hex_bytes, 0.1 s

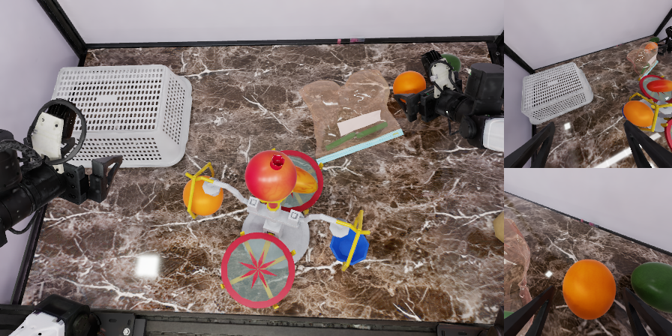R 334 801 554, -41 51 75, 88 1 48, 94. L -306 559 288, 31 59 74, 92 0 -39, 93. Camera 850, -7 91 41, 100 7 0

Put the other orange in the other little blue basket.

7F87FD8287FA7F0801001800800800800800800046
